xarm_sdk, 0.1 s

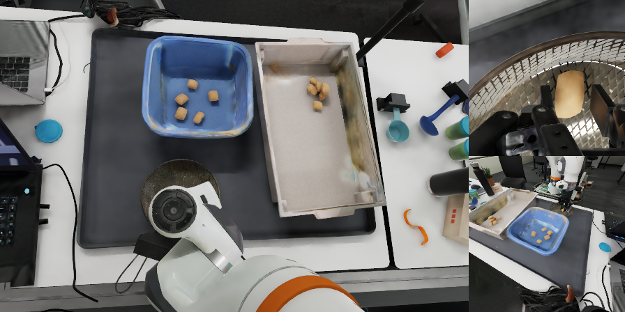R 339 212 24, 1 0 -100, 35 94 0, 34. Camera 299 200 855, 23 -16 -96, -3 -99 16
arm.set_servo_cartesian([338.9, 212.4, 23.9, -179.9, 0.5, 159.8])
arm.set_gripper_position(326)

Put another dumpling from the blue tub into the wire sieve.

arm.set_servo_cartesian([350.0, 213.8, 66.0, -180.3, -0.1, 159.8])
arm.set_gripper_position(329)
